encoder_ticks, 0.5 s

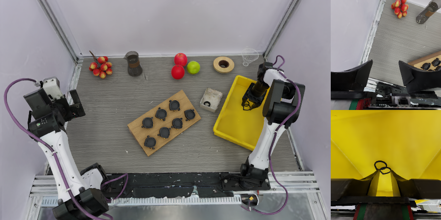R joints -16 123 89 -50 -1 18, 381 -400 17, 9 -1 -100, -56 -83 -4, 36. L joints 30 52 60 -49 12 6, 235 406 253, 75 19 -63, 29 -96 5, 84. Camera -173 15 951, 50 1 -87, -1 -100 -2
1867,3451,3063,1475,2038,2255,36,2393,2640,2733,1494,2179,2120,84

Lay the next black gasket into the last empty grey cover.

1893,3384,3082,1400,2026,2202,29,2393,2640,2733,1494,2179,2120,84
